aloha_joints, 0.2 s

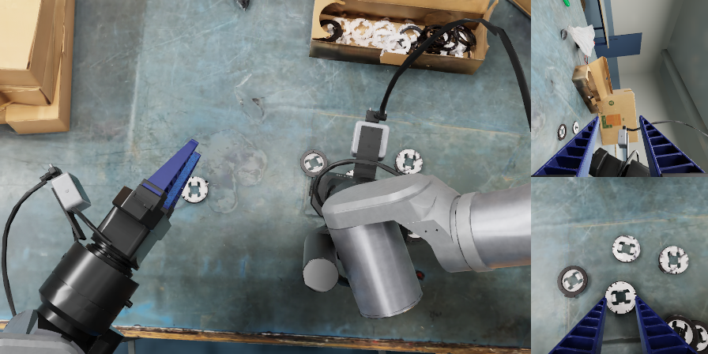R joints 59 -171 -67 -124 -64 60 30, 403 -104 15, 54 -7 -84, -11 -99 1, 37. L joints 115 135 76 -144 -65 65 -123, 390 115 163, 88 -48 4, -7 -5 100, 53. Camera 152 19 862, 29 1 -96, 5 -100 1
[2.002, 2.350, 1.324, -2.516, -1.133, 1.136, -2.140, 0.52, 1.027, -2.992, -1.168, -2.158, -1.110, 1.054, 0.522, 0.35]

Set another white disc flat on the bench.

[2.002, 2.350, 1.324, -2.516, -1.133, 1.136, -2.140, 0.52, 1.038, -2.993, -1.172, -2.153, -1.102, 1.056, 0.521, 0.52]
